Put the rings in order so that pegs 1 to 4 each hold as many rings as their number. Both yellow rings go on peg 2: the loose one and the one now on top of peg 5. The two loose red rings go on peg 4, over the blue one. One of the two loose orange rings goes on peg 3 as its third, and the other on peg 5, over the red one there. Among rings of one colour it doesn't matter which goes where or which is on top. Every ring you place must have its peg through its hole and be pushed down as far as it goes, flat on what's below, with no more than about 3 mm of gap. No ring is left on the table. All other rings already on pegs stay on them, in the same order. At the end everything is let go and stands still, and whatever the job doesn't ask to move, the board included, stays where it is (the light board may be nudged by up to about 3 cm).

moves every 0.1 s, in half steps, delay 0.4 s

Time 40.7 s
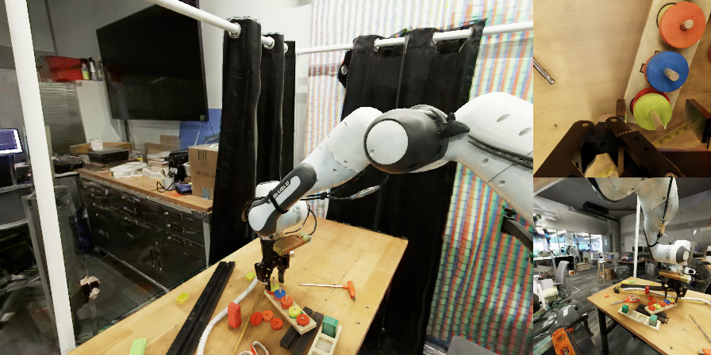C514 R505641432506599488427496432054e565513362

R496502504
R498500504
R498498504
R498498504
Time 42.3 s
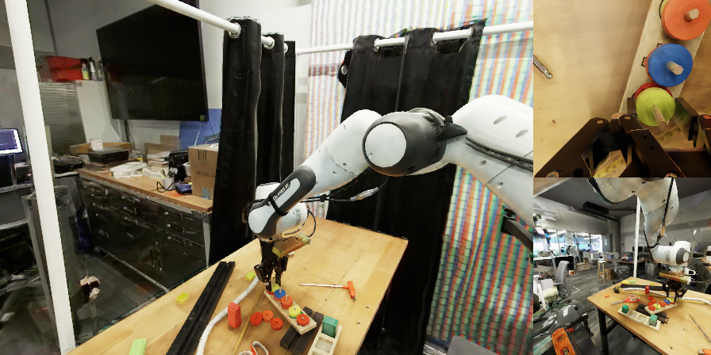C514 R504643433505599489427496432036e565514362

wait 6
R504494496498500500490
R506488492496500498490
R506482492
R506474490
R506464490
R506456490
R506448490
R508446490
R508446490
R508448488
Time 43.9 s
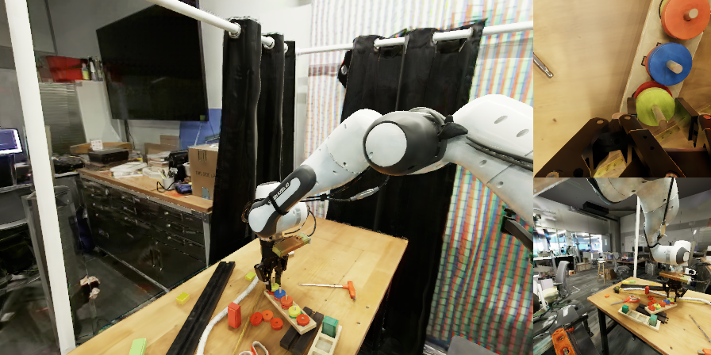C514 R503641433505599489427496432036e565513362

R506446488
R506446488
R515442472
R523442457
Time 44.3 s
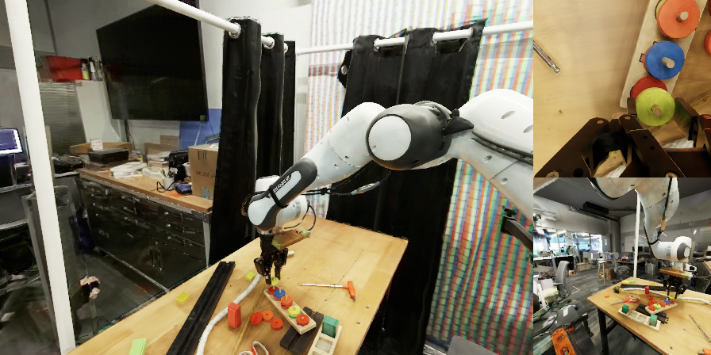C514 R503636434505599489427496432036e566510361

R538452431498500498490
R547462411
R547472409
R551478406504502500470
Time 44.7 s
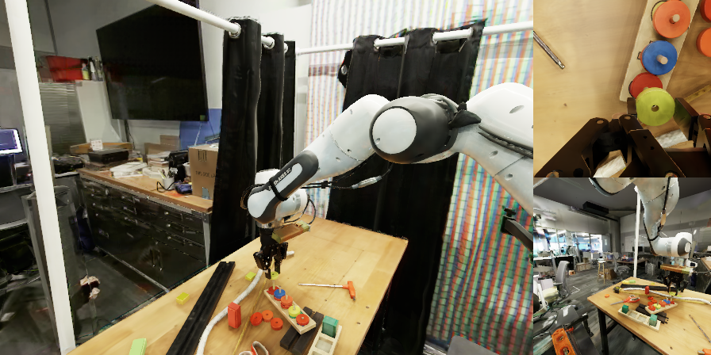C514 R504631433505599489427496432036e567506359

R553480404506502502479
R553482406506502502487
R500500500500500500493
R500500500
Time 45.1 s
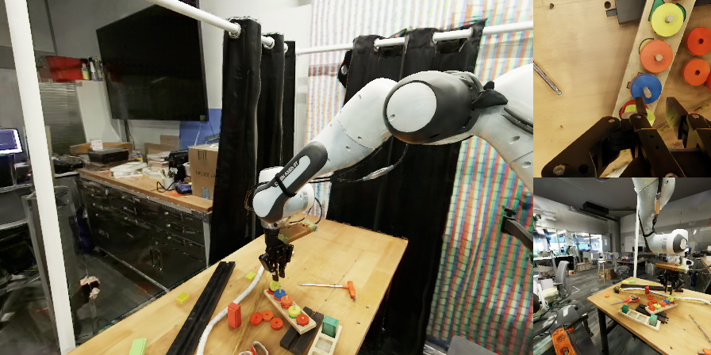C514 R509628422506599488428497431013e570497354

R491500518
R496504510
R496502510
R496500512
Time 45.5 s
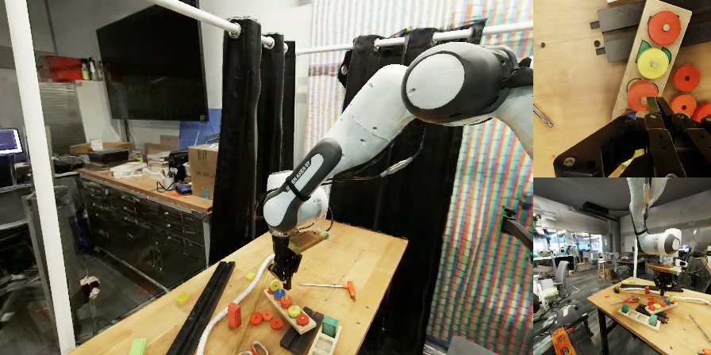C514 R513628415506599490428497431000e572492350

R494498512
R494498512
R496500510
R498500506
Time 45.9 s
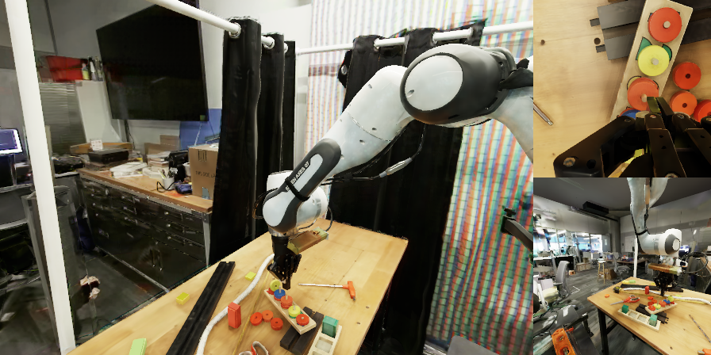C514 R513629415506599489428497431000e572492351

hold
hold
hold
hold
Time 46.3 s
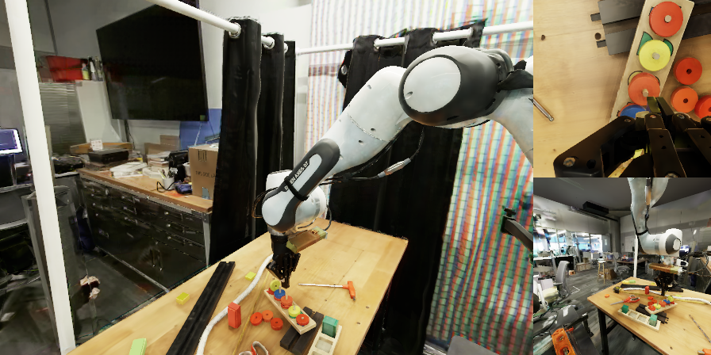C514 R512629416505599490428497431000e572493351

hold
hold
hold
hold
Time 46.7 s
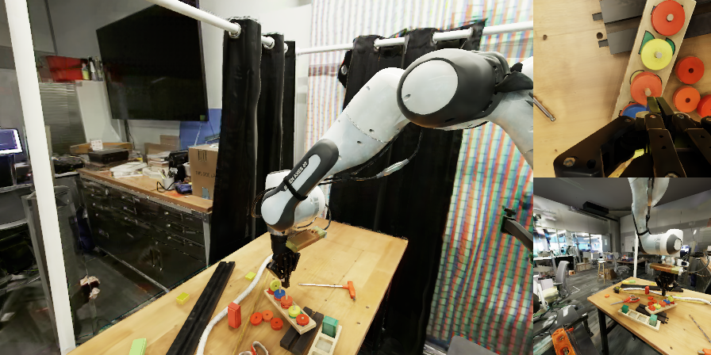C514 R512629416506599489428497431000e571493352

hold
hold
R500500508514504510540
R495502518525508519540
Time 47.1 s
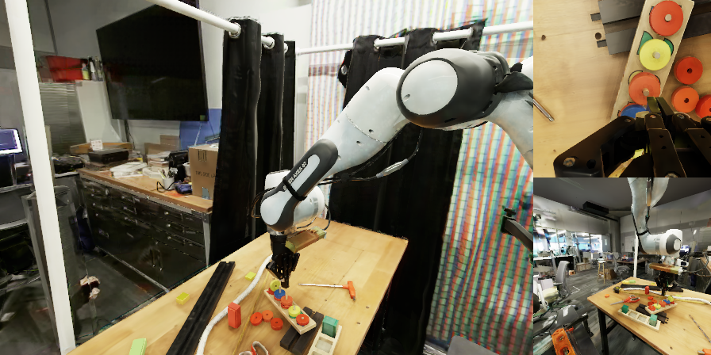C514 R512629416506599489428497431000e571493351

R493504522535514527540
R497502518539518531540
R500496512541520531540
R502492508541520531532
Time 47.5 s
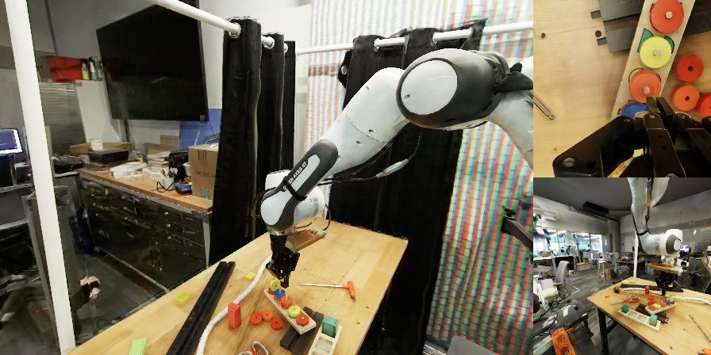C514 R511630418503600493427497432010e571493351

R500492506541520533524
R498492504541518533516
R496496504539516531508
R494502504533514527500
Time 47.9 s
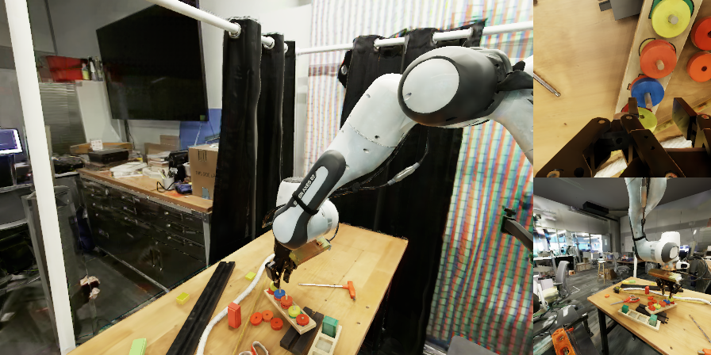C514 R509632424488598513422499437041e571492350

R490508504527512523500
R488512504523510521500
R488512504521508519500
R490512504519506517500
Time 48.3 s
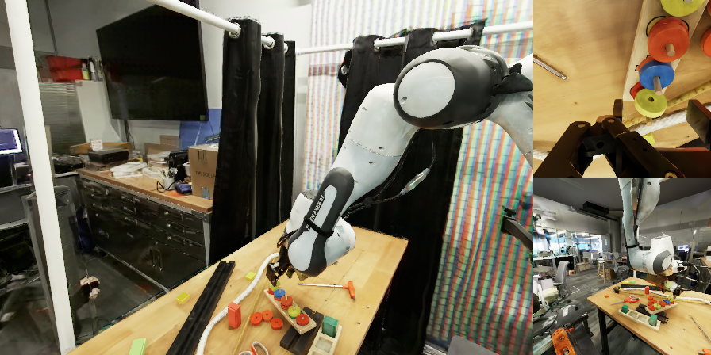C514 R509632427476591534418499442058e568493349

R490512504519506517500
R492510502516506514500
R492508500512504512500
R492502498506504510500
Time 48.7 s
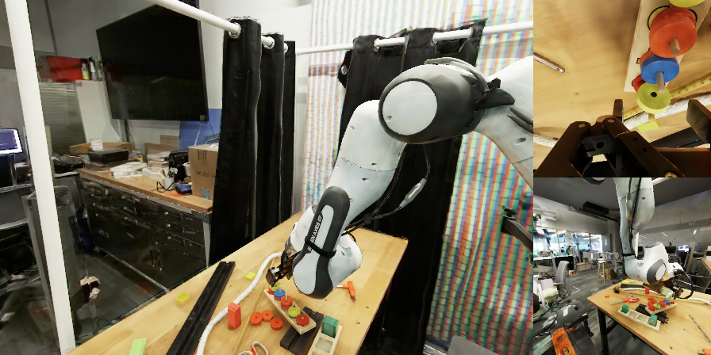C514 R507634429471585544416500445058e562498349

R492498498504502508500
R492494498504502508500
R492494498504502508500
R492496496504502508500
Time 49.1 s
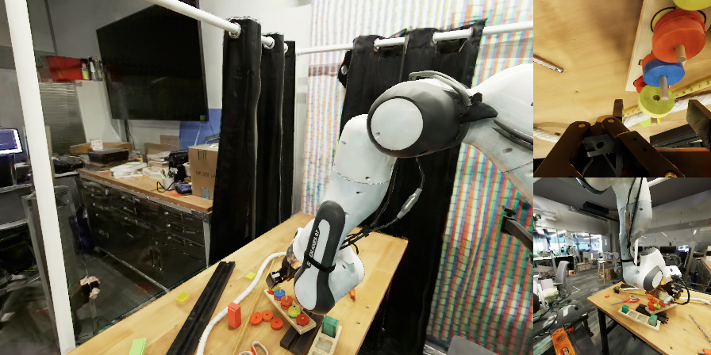C514 R507636429468581549416500446058e559501350

R494500494502502506500
R496502492
R498502494
R500500494
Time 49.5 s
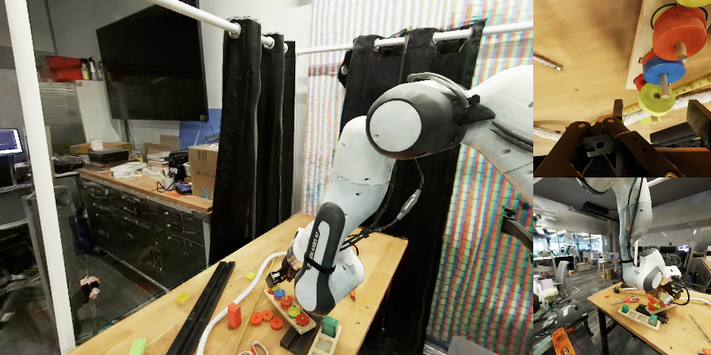C514 R507635430467580551416499447058e559502350

R500498496
R500498496
R500498496
R500498496
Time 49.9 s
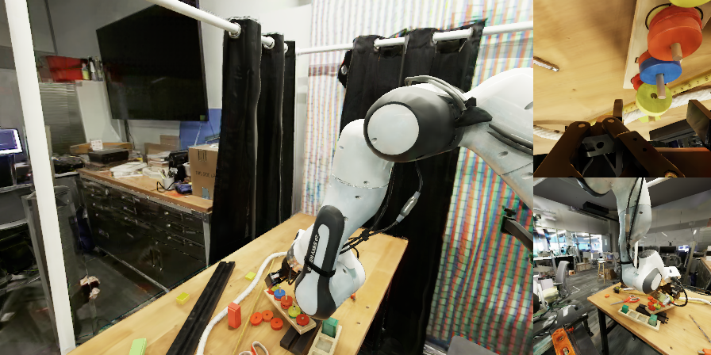C514 R506636430466579551415498447058e559503350

R500498496
R500496498
R502496498
R502496500
R502496500
R502496500
R502496500
R502496500
R502496500
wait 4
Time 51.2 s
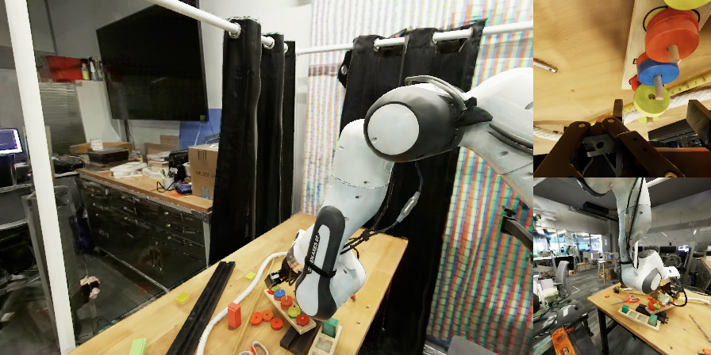C514 R506635429466579551415498447058e559503350

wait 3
R498506502
R496512506
R496516508
R494522510
R492526512
R490530514
R487532518
R485532520
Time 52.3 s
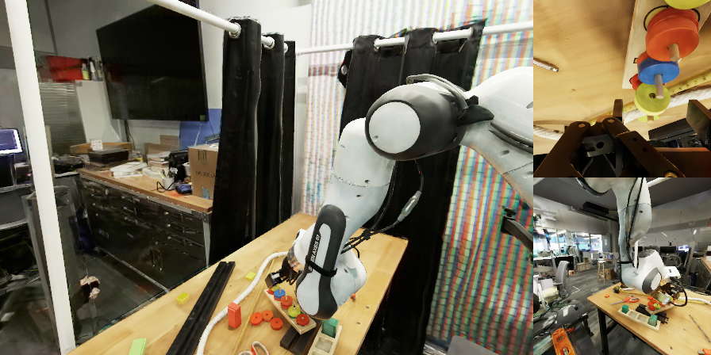C514 R506635429466579551415498447058e559502350

R487532520
R487530518
R488526516
R490522516
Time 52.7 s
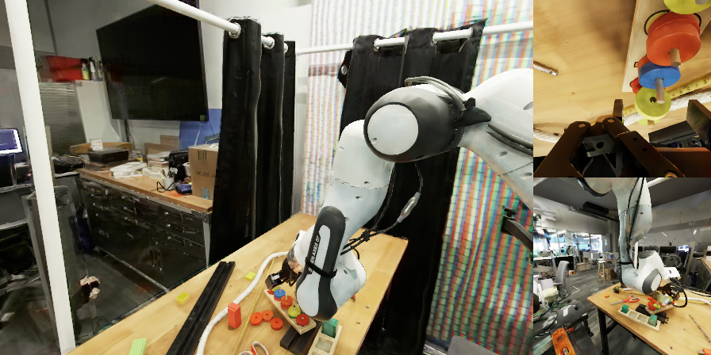C514 R506637429466579551415498447058e559503351

R490518514
R490518514
R490518512
R492518510
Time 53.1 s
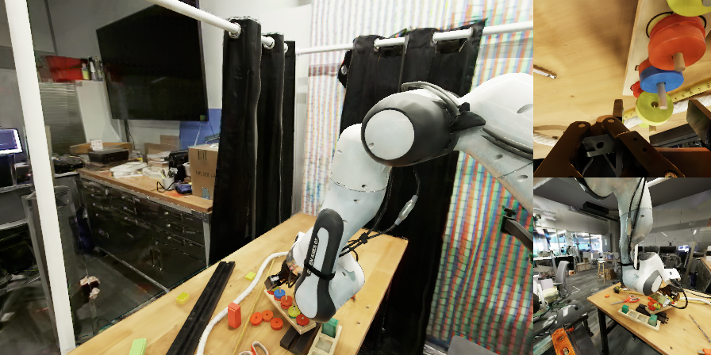C514 R506638430466579551415498447058e558505351

R494514508
R498508506
hold
hold
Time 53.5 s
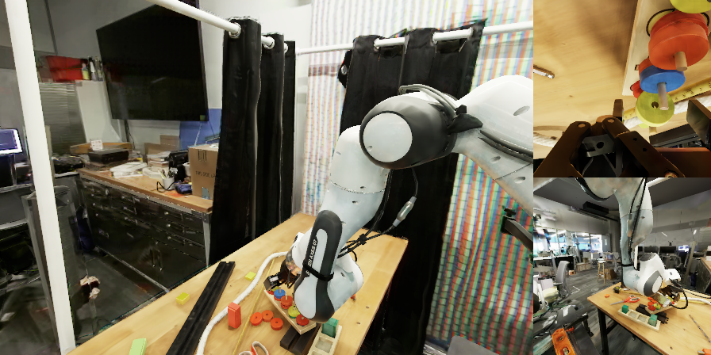C514 R505640431466579551415498447058e558506352

R502496498
R502496498
R502496496
R502496496
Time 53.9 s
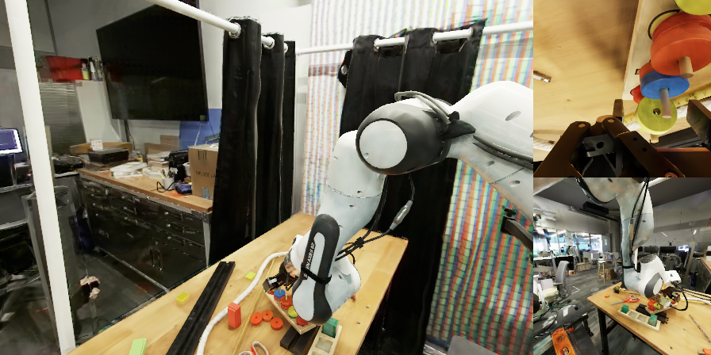C514 R504641432466579551415498447058e557508353

R502496496
R502496496
R502496496
R502496496
R502496496
R502496496
R502496496
R502496496
R502498496
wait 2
R500500500500500500460
R500500500500500500460
R498500500500500500460
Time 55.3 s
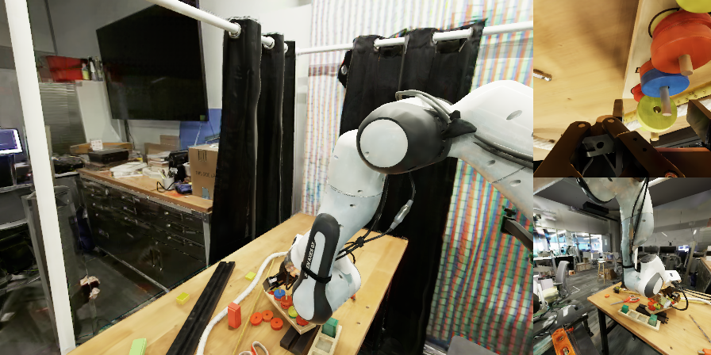C514 R505641431466579551415498447058e557508353

R498500500500500500460
R498500500500500500461
R498500500500500500464
R500500500500500500464
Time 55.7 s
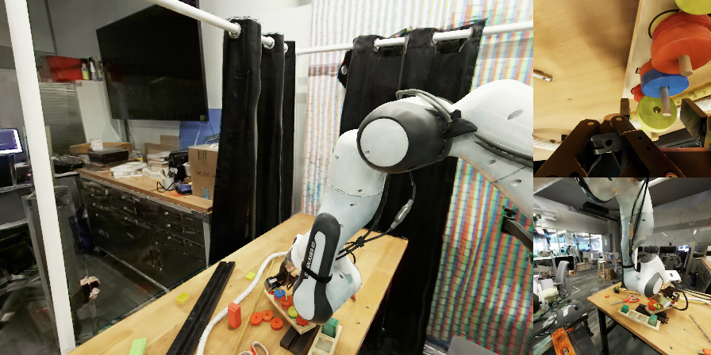C514 R505640431466579551415498447039e557507352

R500500500500500500464
hold
hold
hold
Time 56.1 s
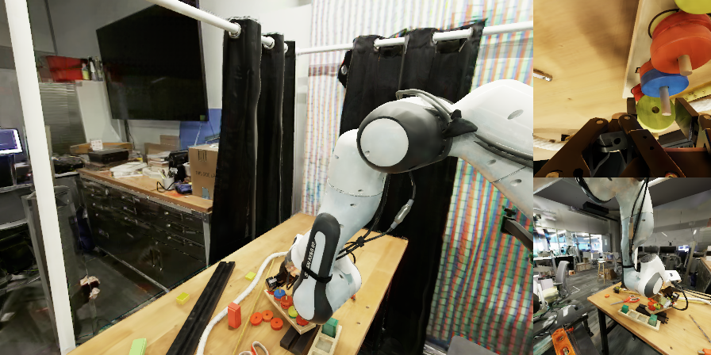C514 R505640431466579551415498447036e557507352

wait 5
R500492500
R500484498
R502472496492500496490
R504464494484500492490
R506452492473498483490
R508442492465498479490
R522442497459500477490
R532448503459500475490
R552468508459500475490
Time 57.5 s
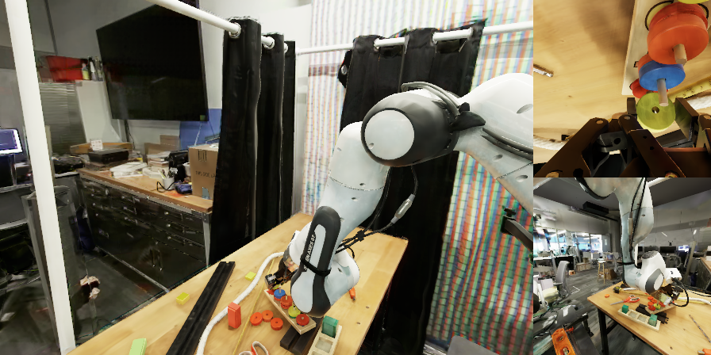C514 R505638431470584546415498447036e560502351

R566486510459500473490
R574502512457500473490
R576508516457500473490
R571510518457500475490
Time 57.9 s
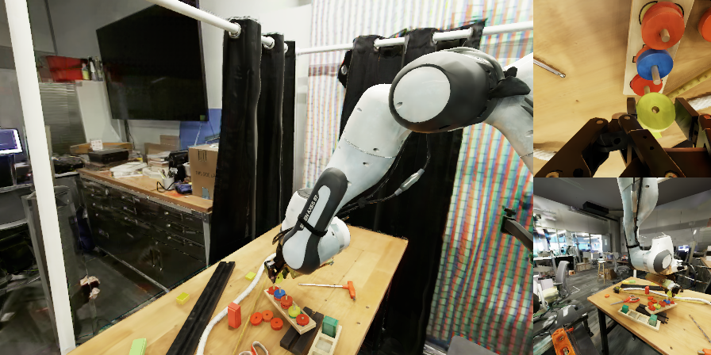C514 R509630428483595525414498449036e568492348

R565512520455500477490
R551526522455500479490
R539542523455500479490
R521562525455500481490
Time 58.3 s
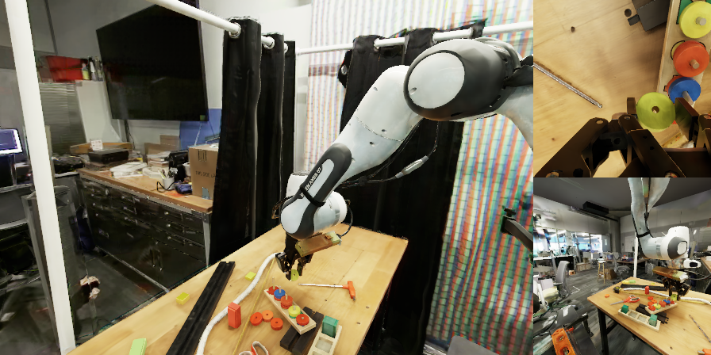C514 R523628427500600502413501451036e574490350

R507578526453500481490
R493588528457498483490
R485588532462498487490
R479584531470498491490
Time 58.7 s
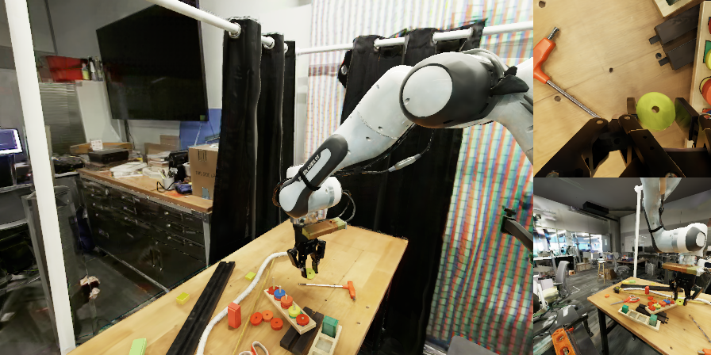C514 R534628426514597478412502452036e574496356

R479574529476500493490
R479562527484500498490
R479554525490500502490
R481548523494500504490
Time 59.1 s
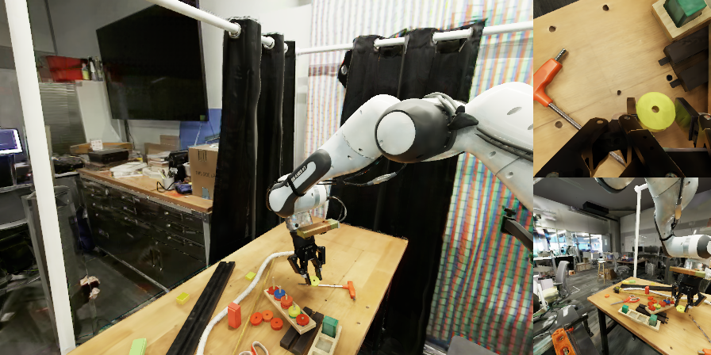C514 R536635426525588459413503451036e571511364

R483546519496500506490
R485546518496500506490
R486542514496500506490
R486538514496500506490
